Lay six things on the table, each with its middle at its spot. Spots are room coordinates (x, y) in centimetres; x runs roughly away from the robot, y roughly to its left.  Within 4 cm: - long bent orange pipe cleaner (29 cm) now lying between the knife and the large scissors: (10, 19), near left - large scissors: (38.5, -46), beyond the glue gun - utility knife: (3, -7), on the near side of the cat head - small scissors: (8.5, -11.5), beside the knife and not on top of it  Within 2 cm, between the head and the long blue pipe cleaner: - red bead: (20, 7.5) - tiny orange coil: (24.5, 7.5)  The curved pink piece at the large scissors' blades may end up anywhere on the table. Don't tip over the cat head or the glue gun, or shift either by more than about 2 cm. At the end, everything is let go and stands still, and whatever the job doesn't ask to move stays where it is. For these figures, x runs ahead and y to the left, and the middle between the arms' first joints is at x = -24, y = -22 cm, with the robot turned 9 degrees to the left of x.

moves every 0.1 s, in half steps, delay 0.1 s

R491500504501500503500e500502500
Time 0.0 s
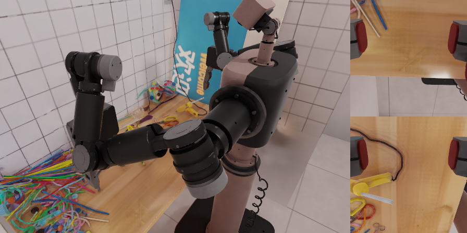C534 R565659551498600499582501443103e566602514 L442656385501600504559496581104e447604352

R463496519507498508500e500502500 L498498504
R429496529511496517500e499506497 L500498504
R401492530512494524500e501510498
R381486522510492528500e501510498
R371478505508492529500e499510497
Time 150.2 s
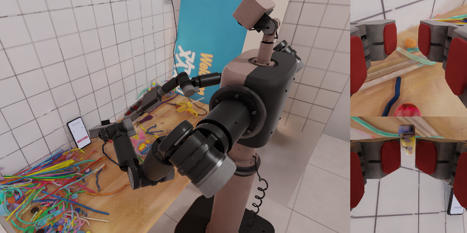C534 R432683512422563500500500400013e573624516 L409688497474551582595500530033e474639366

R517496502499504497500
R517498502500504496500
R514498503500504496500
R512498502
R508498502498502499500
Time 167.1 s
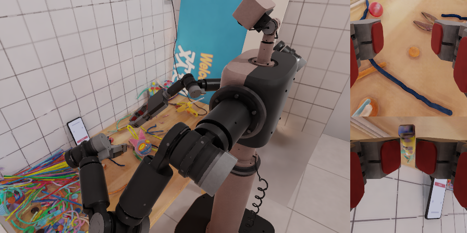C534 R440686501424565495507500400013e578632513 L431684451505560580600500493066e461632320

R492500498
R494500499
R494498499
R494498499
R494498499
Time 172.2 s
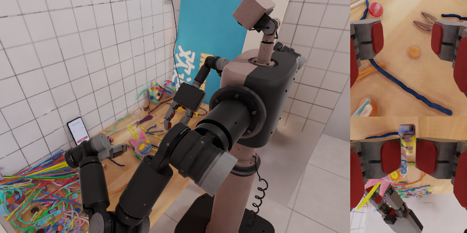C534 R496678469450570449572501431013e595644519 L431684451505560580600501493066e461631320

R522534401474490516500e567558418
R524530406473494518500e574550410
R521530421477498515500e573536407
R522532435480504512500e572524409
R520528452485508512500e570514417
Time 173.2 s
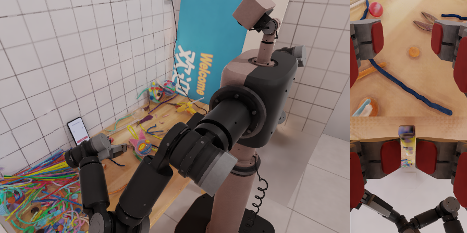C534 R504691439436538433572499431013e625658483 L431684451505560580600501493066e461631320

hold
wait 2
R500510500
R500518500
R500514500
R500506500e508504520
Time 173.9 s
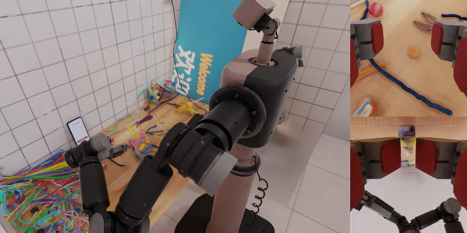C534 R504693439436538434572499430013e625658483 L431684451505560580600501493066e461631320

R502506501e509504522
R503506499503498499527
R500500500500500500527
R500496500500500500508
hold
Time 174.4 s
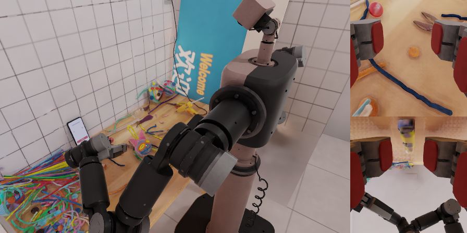C534 R504693439436538434572500430039e626658486 L431684451505560580600501493066e461631320

R500490500
R500484500
R500476500e503502511
R500468500e501502512
R500472500
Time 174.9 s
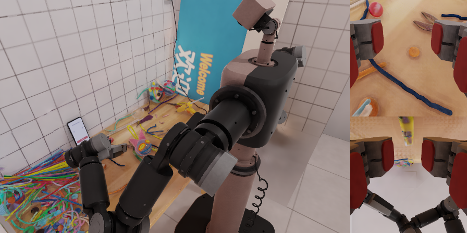C534 R504689439436538433572499430039e626658486 L431684451505560580600501493066e461631320

R500474500
R500486500
hold
hold
hold
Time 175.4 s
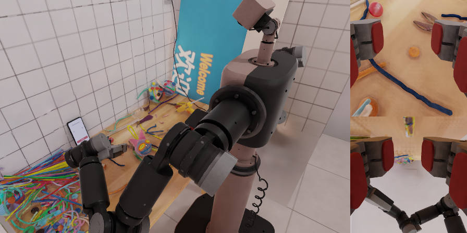C534 R504685440436539434572500431039e625658487 L431684451505560580600501493066e461631320

hold
hold
hold
hold
hold
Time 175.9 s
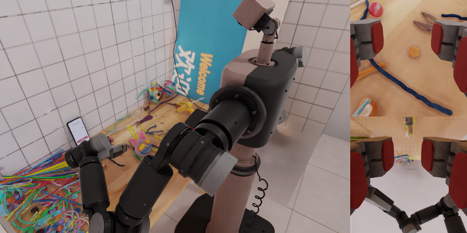C534 R504685440436539434572500431039e625658487 L431684451505560580600501493066e461631320

hold
Re497500501
R503500499502496496500e485500508
R505500498504490493500e466498518
R508498502507486490500e449496525
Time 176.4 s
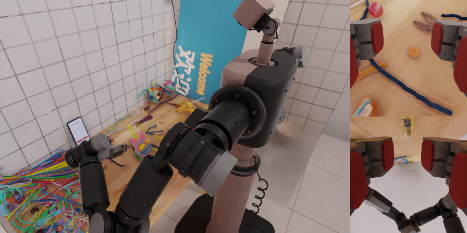C534 R505686439439541432574499432039e623658488 L431684451505560580600501493066e461631320

R512500508511484483500e436490532
R515500519515484481500e424484537
R522502532520484479500e421476540
R527500548525486477500e414466544
R530496569531488475500e411456546
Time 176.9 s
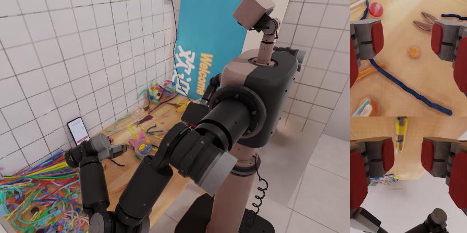C534 R510687444457559432582493443039e605653497 L431684451505560580600501493066e461631320

R532490586533492474500e410444544
R534484601535496475500e416438540
R533474614540500475500e420430537
R533464623541504478500e427424532
R531456624539506482500e439426527
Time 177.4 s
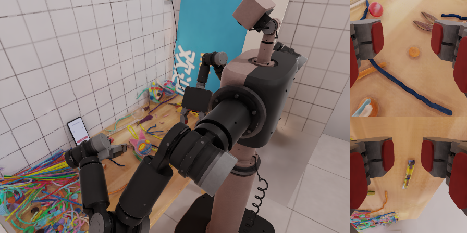C534 R520683469478586454582491444039e583639508 L431684451505560580600501493066e461631320

R532452616538510484500e449430521
R528448607533510488500e458434516
R525454587528510490500e469446511
R520460566522508493500e478458507
R511476540513504497500e487476503
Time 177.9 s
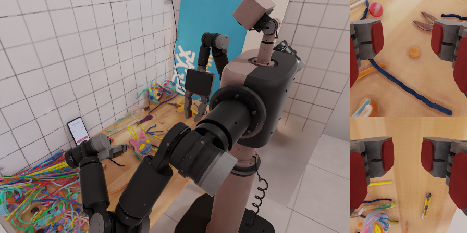C534 R528672496488598482576498435039e572623512 L431684451505560580600501493066e461631320

R502490517505502498500e495490502
R503496508
R502496505
R503496504
R503498504
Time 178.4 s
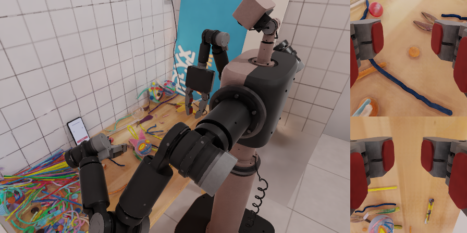C534 R529670499489598486576499435038e570620513 L431684451505560580600501493066e461631320

R502498505
R503498504
hold
hold
hold
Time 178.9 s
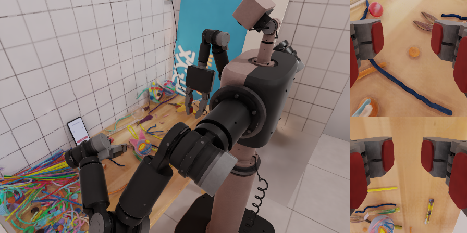C534 R529670499489598486576499435039e570620513 L431684451505560580600501493066e461631320

hold
hold
hold
hold
hold
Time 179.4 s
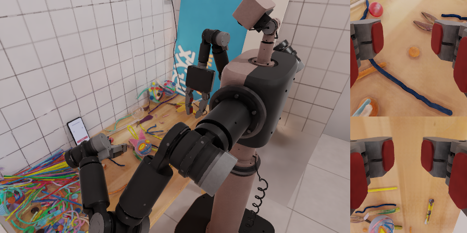C534 R529670499489598486576499435038e570620513 L431684451505560580600501493066e461631320

hold
hold
hold
hold
hold
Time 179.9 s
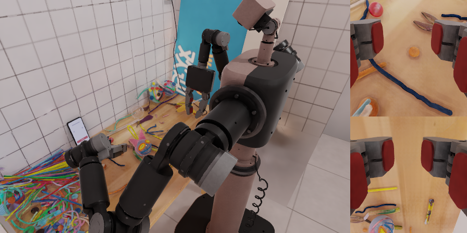C534 R529670499489598486576499435038e570620513 L431684451505560580600501493066e461631320

hold
hold
hold
hold
hold
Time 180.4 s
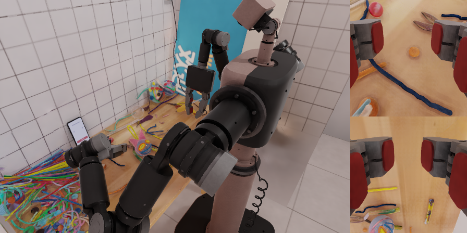C534 R529670499489598486576499435038e570620513 L431684451505560580600501493066e461631320

hold
hold
hold
hold
hold
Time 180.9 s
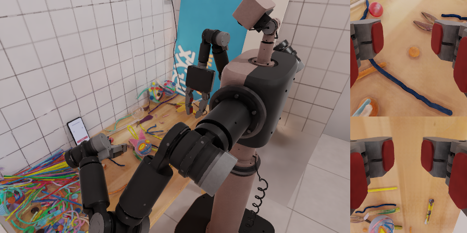C534 R529670499489598486576499435038e570620513 L431684451505560580600501493066e461631320

hold
hold
hold
hold
hold
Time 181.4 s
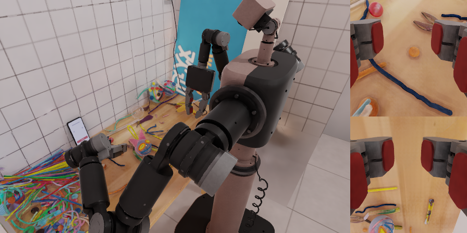C534 R529670499489598486576499435038e570620513 L431684451505560580600501493066e461631320

hold
hold
hold
hold
hold
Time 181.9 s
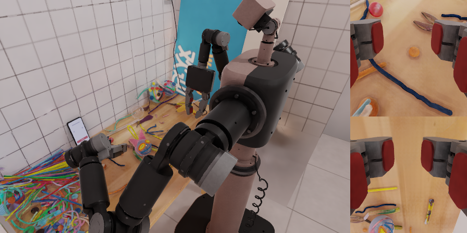C534 R529670499489598486576499435038e570620513 L431684451505560580600501493066e461631320

hold
hold
hold
hold
hold
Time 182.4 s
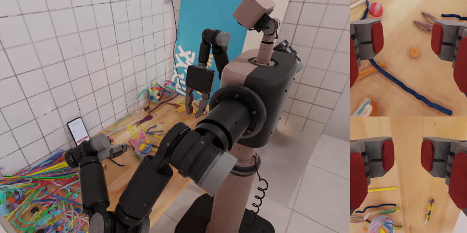C534 R529670499489598486576499435038e570620513 L431684451505560580600501493066e461631320

hold
hold
hold
hold
hold
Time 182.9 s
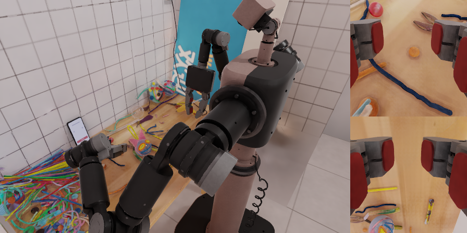C534 R529670499489598486576499435039e570620513 L431684451505560580600501493066e461631320

hold
hold
hold
hold
hold
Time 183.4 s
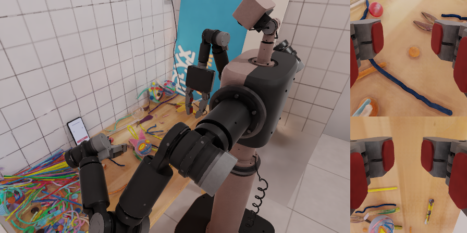C534 R529670499489598486576499435038e570620513 L431684451505560580600501493066e461631320

hold
hold
hold
hold
hold
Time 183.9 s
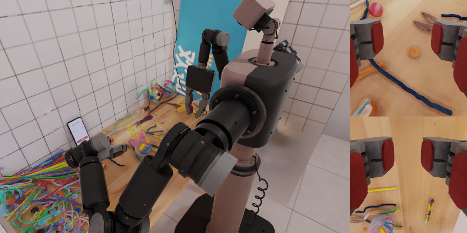C534 R529670499489598486576499435037e570620513 L431684451505560580600501493066e461631320

hold
hold
hold
hold
hold
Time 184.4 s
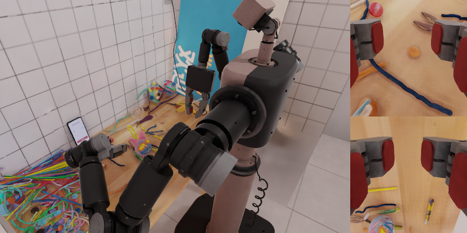C534 R529670499489598486576499435038e570620513 L431684451505560580600501493066e461631320

hold
hold
hold
hold
hold
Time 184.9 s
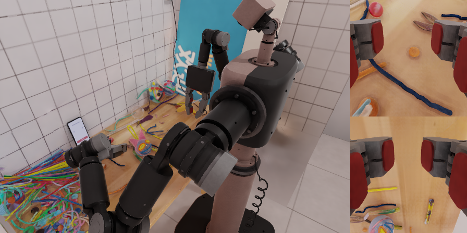C534 R529670499489598486576499435038e570620513 L431684451505560580600501493066e461631320

hold
hold
hold
hold
hold
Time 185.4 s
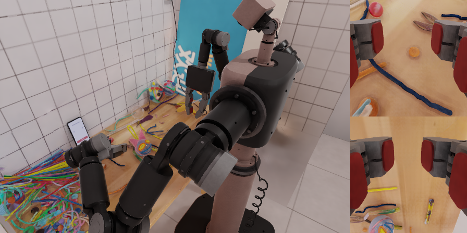C534 R529670499489598486576499435039e570620513 L431684451505560580600501493066e460631321

L495502504498498499500e497500510
L486508518494494495500e490498533
L477512535487488491500e480494561
L468510549483484489500e474484586
L468500558480482490500e473472601
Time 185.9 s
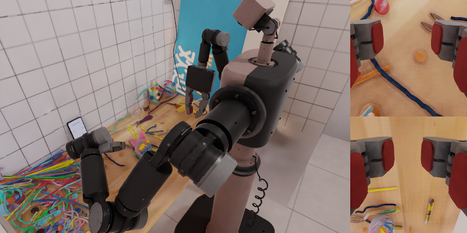C534 R529670499489598486576499435038e570620513 L427686455503566575600495501066e458630330

L459486558476480494500e474458608
L456470554478480500500e479446606
L456456547481480506500e487444590
L465458534486484509500e494452569
L476468521493490505500e498470539
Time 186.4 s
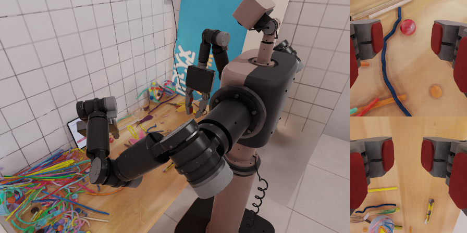C534 R529670499489598486576499435039e570620513 L416681468491579560598495521066e453619355

L493486510e501486516
L500494504
hold
hold
hold
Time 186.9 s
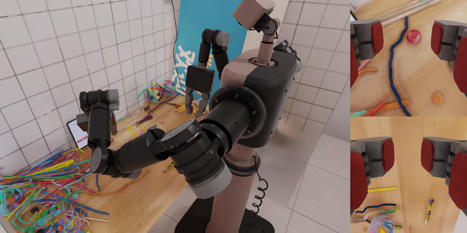C534 R529670499489598486576499435038e570620513 L414679470488581558597497524066e452615359

hold
hold
hold
hold
hold
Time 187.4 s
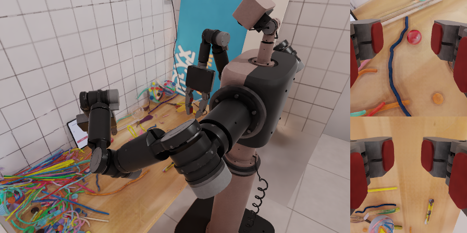C534 R529670499489598486576499435039e570620513 L414679470488581558597497524066e452615360

hold
L501504503500498500500e501502503
L501512507497490496500e505500516
L503522513493482492500e511492535
L505526521490474488500e516484551
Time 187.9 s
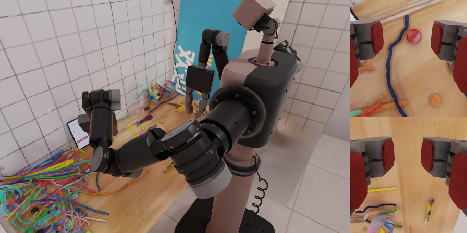C534 R529670499489598486576499435038e570620513 L414681470487582555595495530066e453615362

L506526523489468490500e522480561
L508522524488466492500e528476564
L507516522489464494500e533470567
L502504519491464500500e537468564
L502494517491466504500e540466561
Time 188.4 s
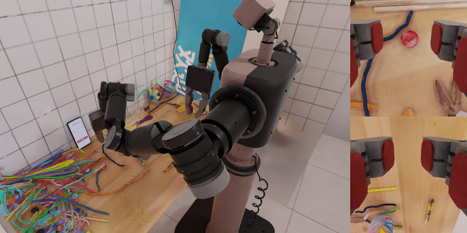C534 R529670499489598486576499435039e570620513 L415687476477588541579492560066e460609378

L497488510493468505500e540466554
L497484510496476507500e536470543
L497482510499482506500e527478530
L497488505498488504500e519484521
L501494503e509492509
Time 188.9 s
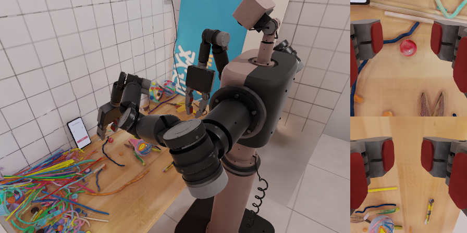C534 R529670499489598486576499435038e570620513 L414684478464589529562499578066e469602390

hold
hold
hold
hold
hold
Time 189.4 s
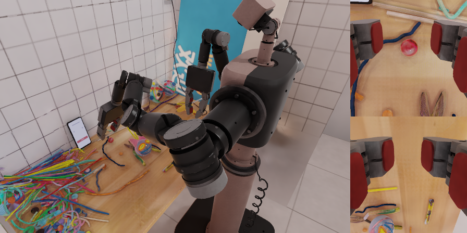C534 R529670499489598486576499435037e570620513 L414684477463589528561500579066e470601391

hold
hold
hold
hold
hold
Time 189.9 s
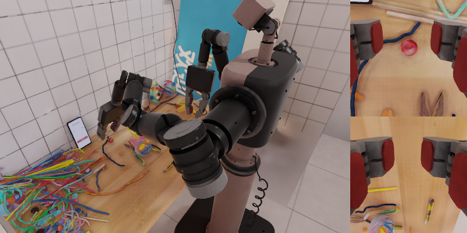C534 R529670499489598486576499435038e570620513 L414684477463589528561500579066e470601391

hold
hold
hold
hold
hold
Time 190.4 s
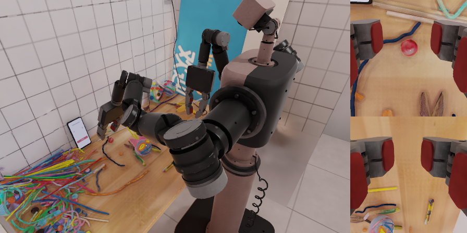C534 R529670499489598486576499435037e570620513 L414684477463589528561500579066e470601391

hold
hold
hold
hold
hold
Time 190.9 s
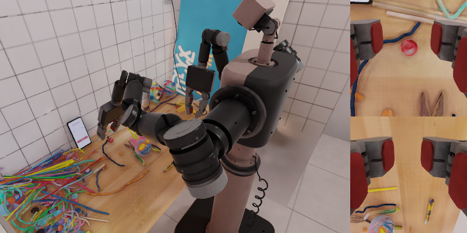C534 R529670499489598486576499435038e570620513 L414684477463589528561500579066e470600391

hold
hold
hold
hold
hold
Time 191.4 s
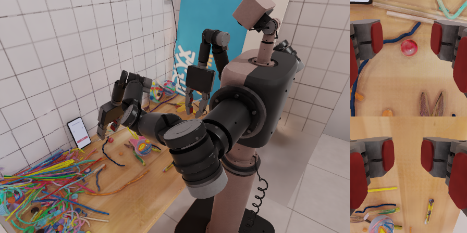C534 R529670499489598486576499435038e570620513 L414684477463589528561500579066e470600391

hold
hold
hold
hold
hold
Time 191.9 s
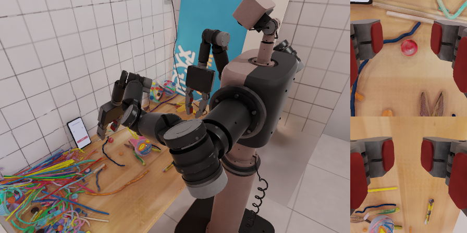C534 R529670499489598486576499435037e570620513 L414684477463589528561500579066e470600391

hold
hold
hold
hold
hold
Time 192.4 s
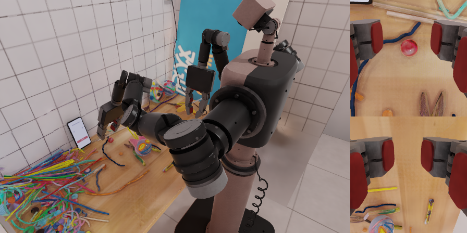C534 R529670499489598486576499435038e570620513 L414684477463589528561500579066e470600391

hold
hold
hold
hold
hold
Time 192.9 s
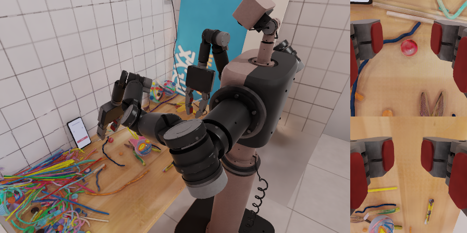C534 R529670499489598486576499435038e570620513 L414684477463589528561500579066e470600391

hold
hold
hold
hold
hold
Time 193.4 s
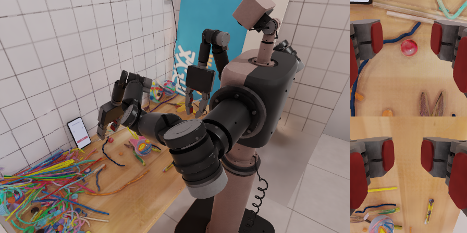C534 R529670499489598486576499435038e570620513 L414684477463589528561500579066e470600391

hold
hold
hold
hold
L502510501500500500484
